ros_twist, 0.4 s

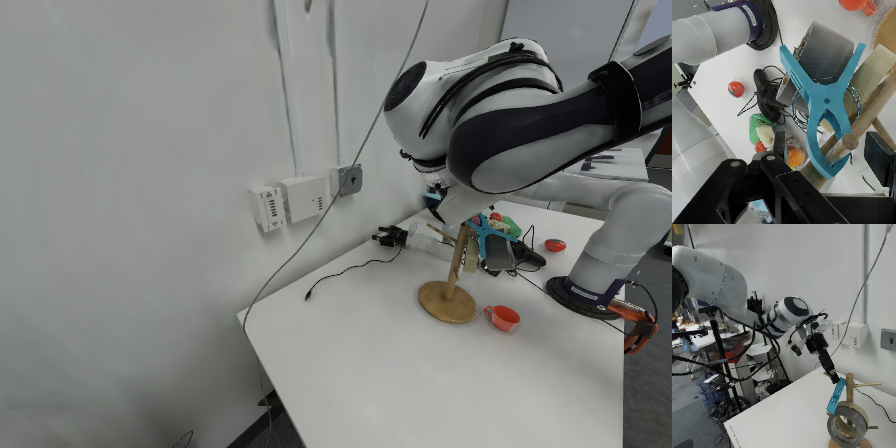R 670 -103 320, -15 -69 -71, 55 53 -64, 61. Camera 523 410 536, 70 -55 -45, -63 -77 -5

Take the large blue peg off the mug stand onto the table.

twist: {linear: {x: 0.001, y: -0.006, z: -0.003}, angular: {x: 0.00, y: 0.00, z: 0.00}}
gripper: {position: 0.056}
